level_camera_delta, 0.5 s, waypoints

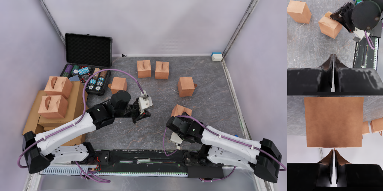R 200 822 347, 8 76 65, -93 -18 33, 4. L 10 713 303, 87 46 19, 21 0 -98, 0. Camera 952, -2 87 50, 100 2 0

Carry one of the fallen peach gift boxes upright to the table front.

R499516494502489476496 L500500500500500500500
